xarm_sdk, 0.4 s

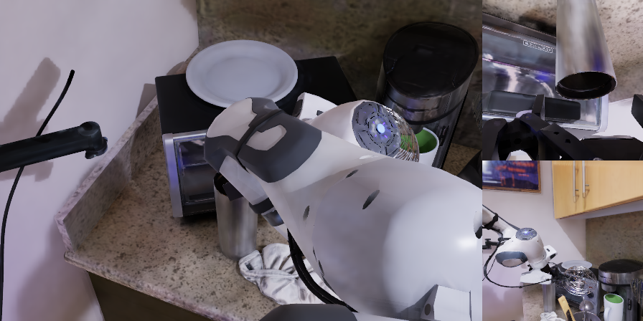R 391 168 228, 32 55 -77, -85 52 2, 83. Camera -200 -76 915, 64 29 -71, 40 -91 -1
arm.set_servo_cartesian([390.8, 168.0, 228.2, 178.3, 39.4, -122.6])
arm.set_gripper_position(850)

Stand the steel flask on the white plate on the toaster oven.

arm.set_servo_cartesian([387.3, 173.9, 218.3, 180.1, 49.1, -116.8])
